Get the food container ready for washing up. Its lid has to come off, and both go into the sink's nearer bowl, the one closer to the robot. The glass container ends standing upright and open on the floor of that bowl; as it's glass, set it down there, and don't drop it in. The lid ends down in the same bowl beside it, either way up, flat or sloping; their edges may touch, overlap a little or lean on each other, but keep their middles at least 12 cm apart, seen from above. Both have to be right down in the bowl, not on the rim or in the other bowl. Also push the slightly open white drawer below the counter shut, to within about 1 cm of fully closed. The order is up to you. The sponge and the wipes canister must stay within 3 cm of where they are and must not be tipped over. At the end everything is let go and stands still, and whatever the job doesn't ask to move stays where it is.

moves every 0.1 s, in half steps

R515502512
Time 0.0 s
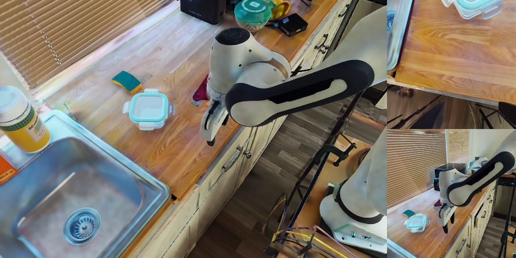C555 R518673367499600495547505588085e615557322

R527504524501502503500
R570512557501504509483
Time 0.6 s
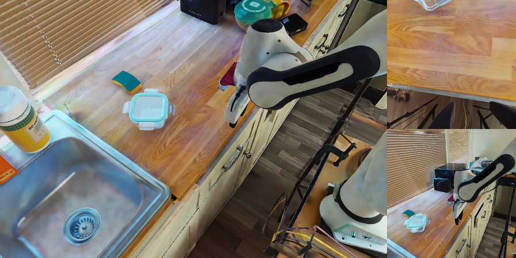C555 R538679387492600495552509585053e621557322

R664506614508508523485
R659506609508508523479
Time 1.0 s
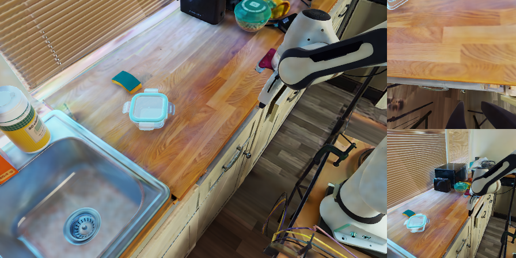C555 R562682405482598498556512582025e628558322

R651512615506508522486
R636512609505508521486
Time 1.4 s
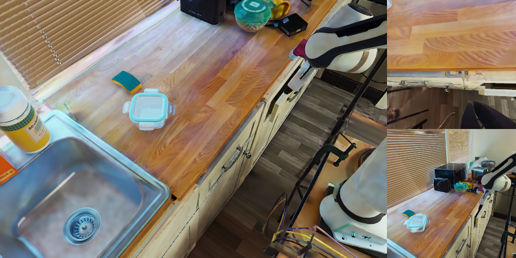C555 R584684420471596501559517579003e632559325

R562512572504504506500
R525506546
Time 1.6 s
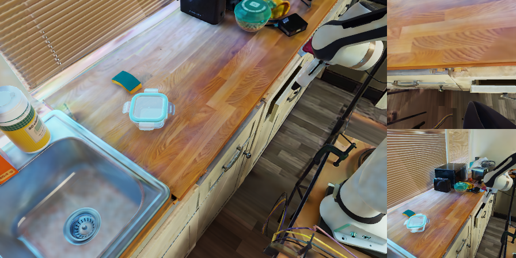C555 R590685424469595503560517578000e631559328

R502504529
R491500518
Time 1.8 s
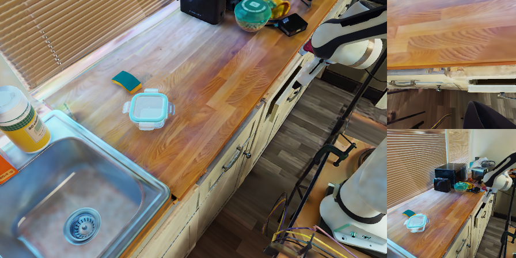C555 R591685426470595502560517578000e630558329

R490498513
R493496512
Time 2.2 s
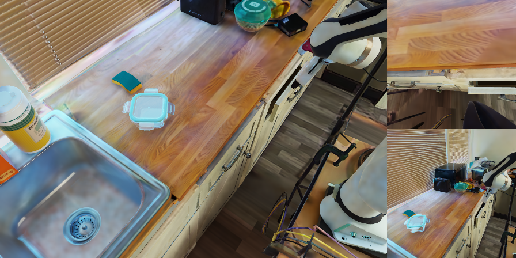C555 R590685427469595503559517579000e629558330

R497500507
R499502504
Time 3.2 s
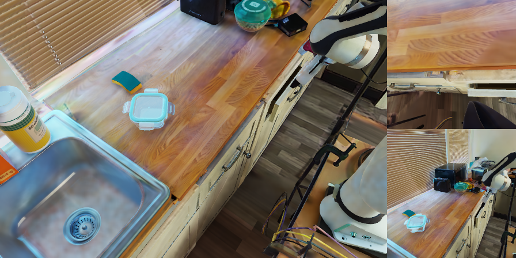C555 R591687428465594503558519579000e628558333

R554604532500502511500
R553598534
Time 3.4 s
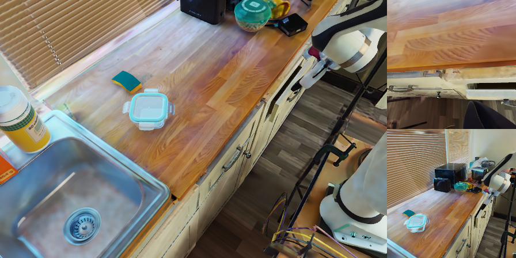C555 R594694429458591505558523578000e623559339

R560612539499500497500
R539586532
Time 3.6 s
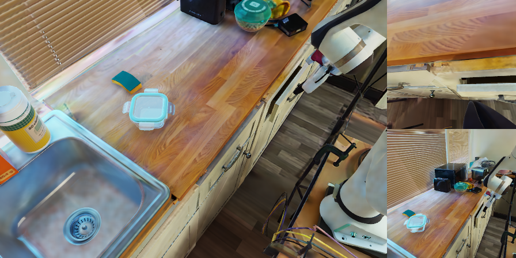C555 R598700432458590506559522578000e613561346

R542608536497498503500
R526622534
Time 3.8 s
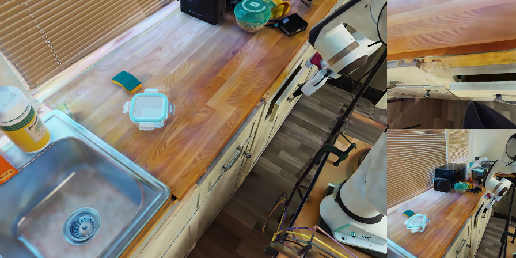C555 R599707435457590507558522578000e603564354

R508636533495500502500
R488610532492500499500
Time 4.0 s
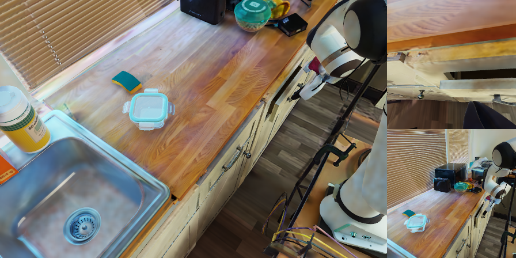C555 R600716437457590507558522578000e594571362

R465574534492498499500
R454534536493498502500
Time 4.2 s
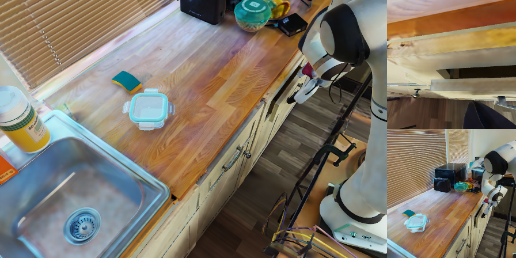C555 R598723439459591505557522579000e588576368

R451504537
R455490534495506507500
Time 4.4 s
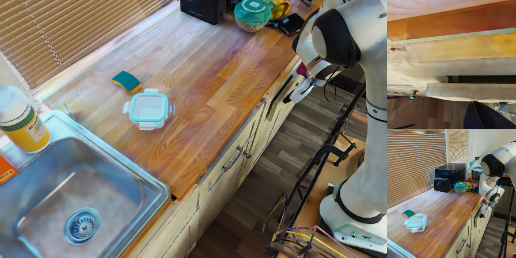C555 R595724442459591504556521580000e586578369

R450486534497508507500
R453488531495508507500
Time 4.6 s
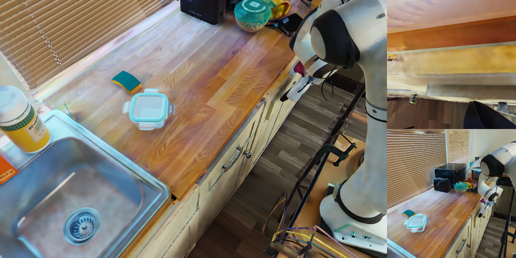C555 R592724444459591505556521580000e585579369

R457490528495508507500
R469492520496508505500
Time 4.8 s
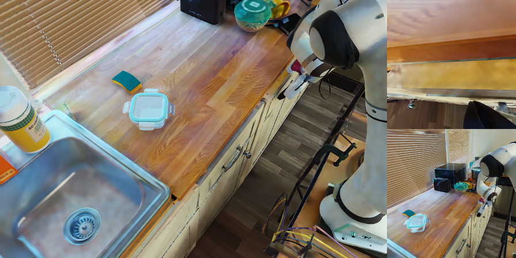C555 R590723446458591505556521580000e585579370

R479494511494506504500
R487494506494506504500
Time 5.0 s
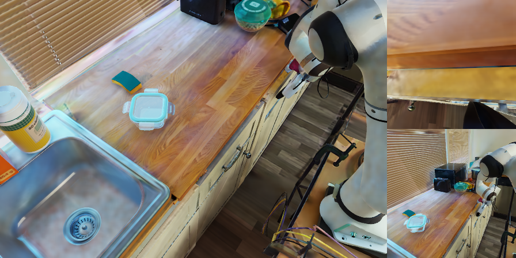C555 R589723447458591505556521580000e584580370

R490494503494508504500
R491494501494508504500
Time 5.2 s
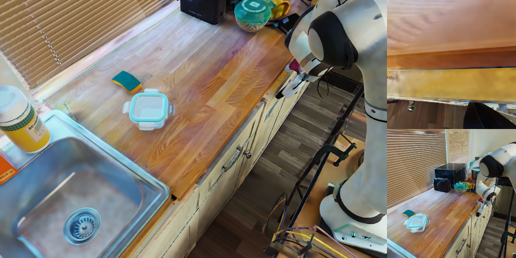C555 R589723447458591505556522580000e584580370

R491494501494508504500
R493494502496506505500
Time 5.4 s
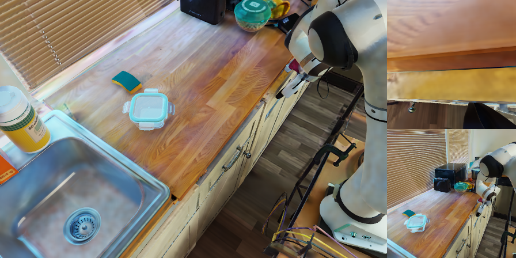C555 R588723447458591505558523579000e584580370

R493494502
R493494502
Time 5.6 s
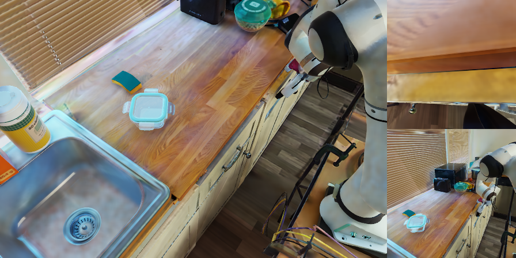C555 R588723447458590505558523578000e584580370

R496494500
R496494500
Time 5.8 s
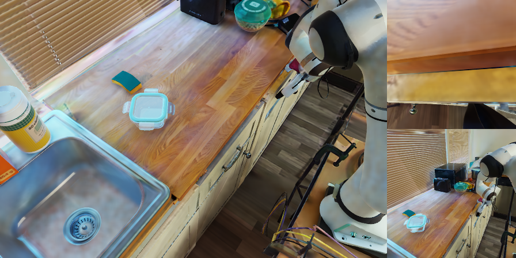C555 R588723447457590504558524577000e585580370

R495494502
R495494502
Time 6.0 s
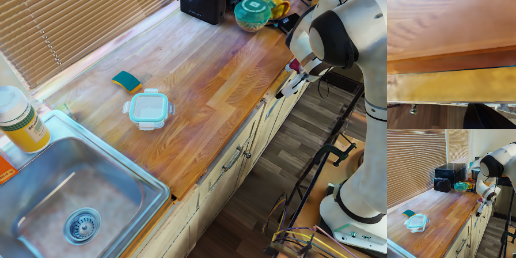C555 R588723447457590504558525577000e585580370

R495494502
R495494502
R495494502
R511494489
R526494478
R541484460501498498514
R554474444501498498506
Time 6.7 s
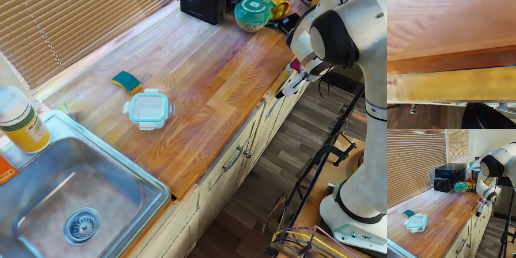C555 R589723447456590505559525577006e586579370

R538428425499496491506
R513386411500494485500
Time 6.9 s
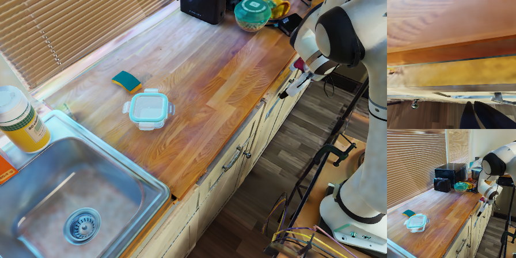C555 R593719445459591503559524578007e589576367

R481350407500496483511
R462374416504498491509
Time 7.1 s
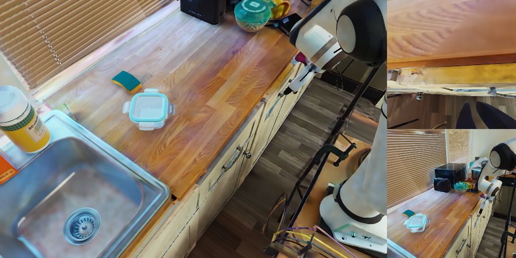C555 R593708442466594502560519578015e595568358

R453388413503498499505
R468420417500496500500
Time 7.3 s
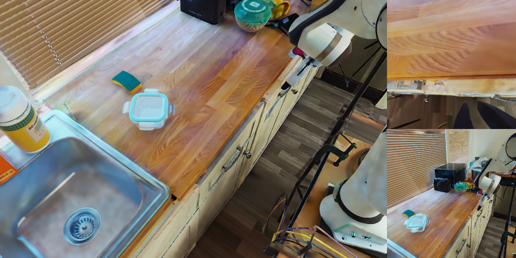C555 R588699439468595503560518578017e606562349

R473418416498496495509
R474432430501496496509
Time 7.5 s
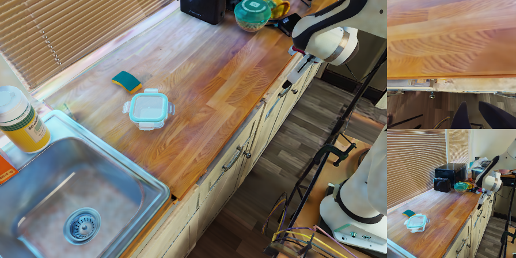C555 R587693435471596501560517578023e616559343

R457406428502496494505
R430392421504494491510
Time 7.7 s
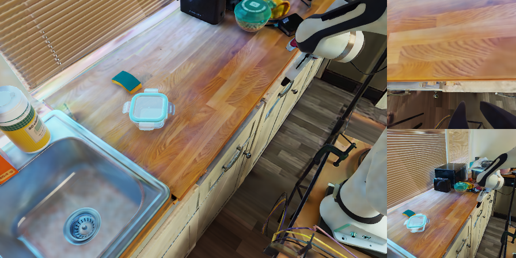C555 R583685432473596502560515578028e624559336

R406382412501490486510
R375398408503478488514
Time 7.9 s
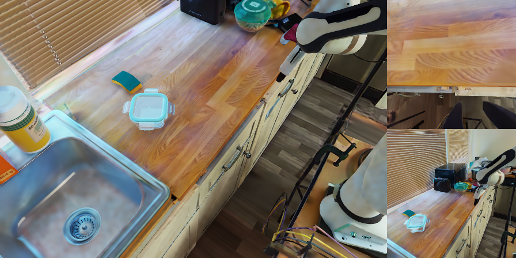C555 R575675428476597502560513579037e629558329

R359422410504468489510
R348460421504464489512
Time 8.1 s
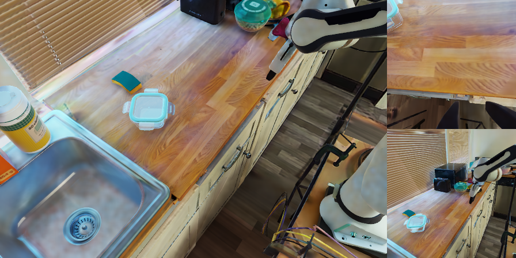C555 R563666422477597503554510583045e631558325

R340488431503462488508
R331508438501460486512
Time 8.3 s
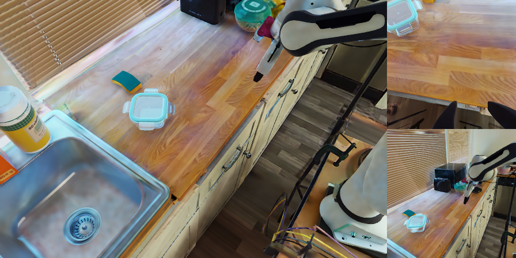C555 R551663417478598503547508588052e630558324

R326518445500460485508
R321526453500462483511
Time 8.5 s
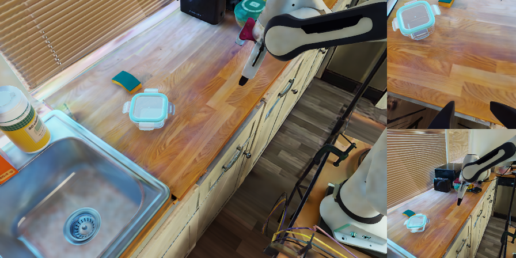C555 R538661412480598503538505592059e625558327

R317528458500462483508
R312528459500464485512
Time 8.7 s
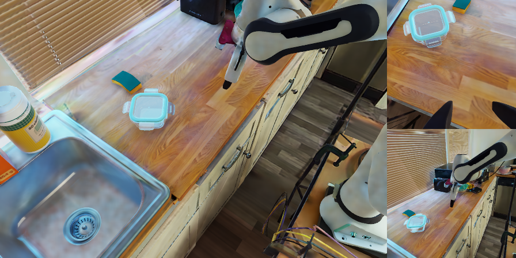C555 R524660409483598503529502596066e618557330

R310528458498464484509
R310526458497464486512
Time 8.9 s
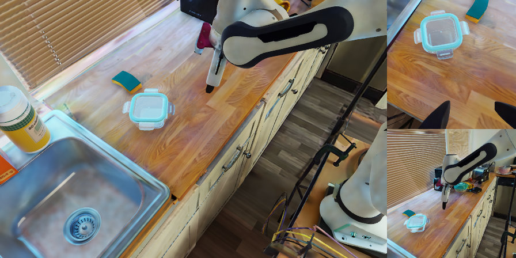C555 R510659406485599503521500598074e609558333

R308526457497464486508
R332558462496468488509
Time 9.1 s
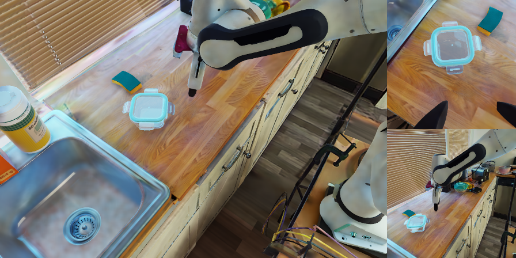C555 R497658402487599503513499599081e600560336

R354590467496470488505
R407610481495478491500
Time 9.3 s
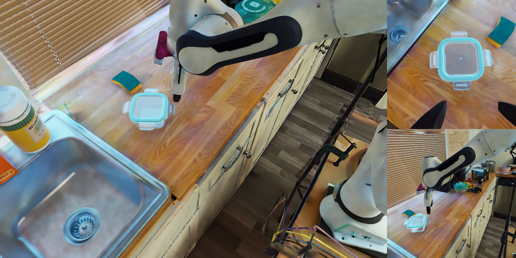C555 R486662400489599503508498600084e591563338

R450614491494484493500
R479588498495488496500
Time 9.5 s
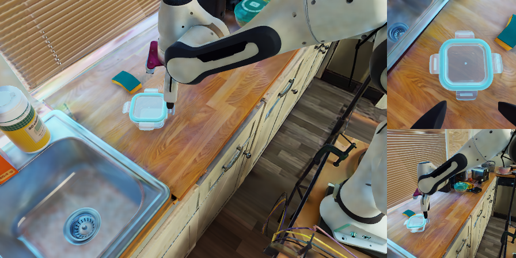C555 R482669400491600502506499600084e585565340

R494558498496490499500
R498534495496492500500
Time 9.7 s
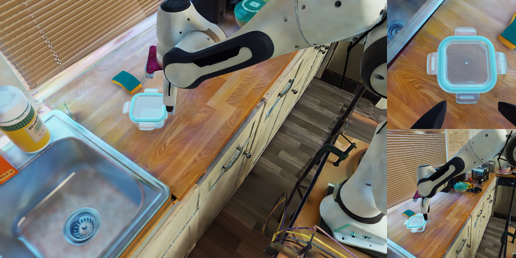C555 R482672400492600502505499600084e583566341

R500522494497492501500
R500522494496492500500
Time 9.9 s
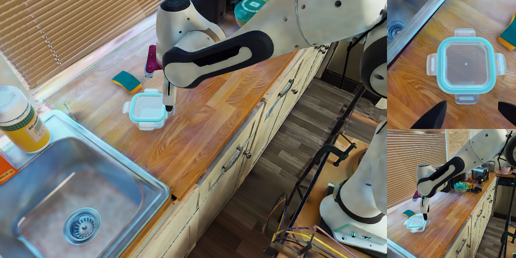C555 R481672400491600502505499600084e583566341

R503526493496492500500
R505526493496492499500
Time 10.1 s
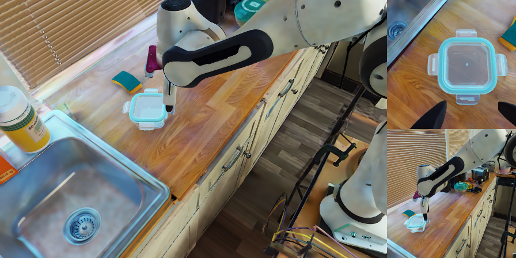C555 R481672400491600501504500600084e583566341

R504524495
R502518494
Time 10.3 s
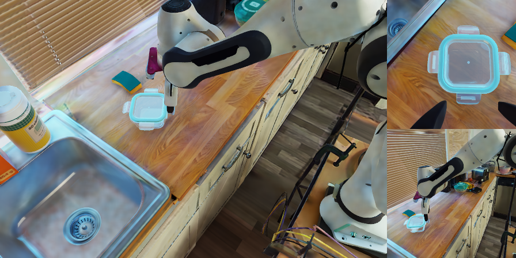C555 R482674400492600500502500600084e582567341

R500510496
R498502495
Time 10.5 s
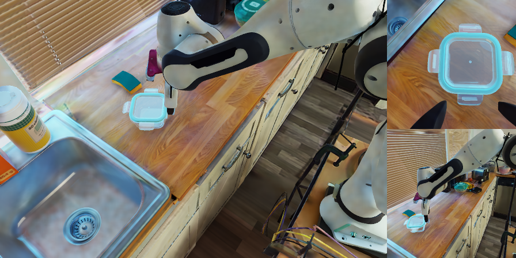C555 R482675399492600500501501600084e582567341

hold
R501496498
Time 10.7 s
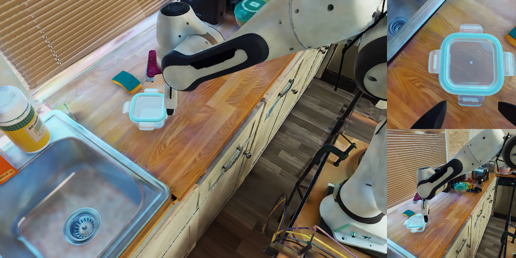C555 R481675399492600500501500600084e582567341

R502496501
R502496501
R502496501
R503496499
R503496499
R503496499
R503496499
R502512501
R503526503502502501500
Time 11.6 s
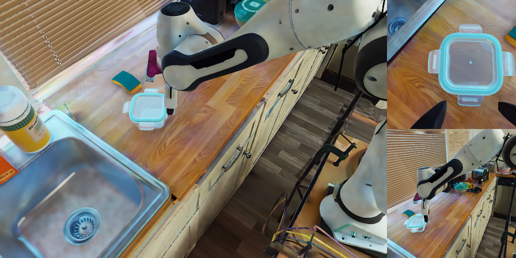C555 R481675399492600500501500600084e582567341

R503542503
R503554503
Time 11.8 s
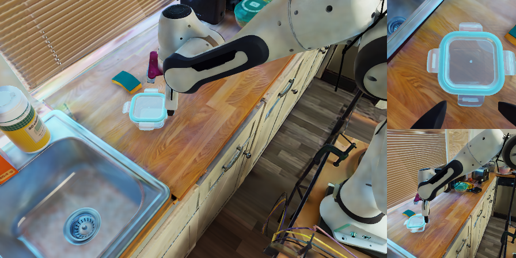C555 R482677399491600500502500600084e581567341

R500558504
R496558505
